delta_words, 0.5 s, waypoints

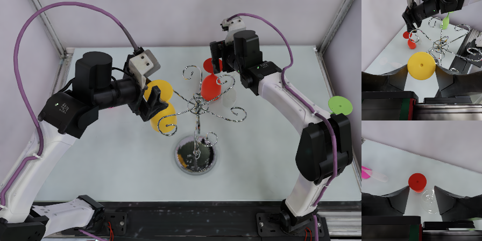R 122 709 663, -27 44 86, 95 0 30, 70. L -78 587 433, 76 40 52, 54 7 -84, 74. Camera 941, -2 86 51, 100 3 0

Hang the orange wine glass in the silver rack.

R close 1 L left 1 down 16 away 5 tipaway 1 ccw 1 tipleft 1 close 41
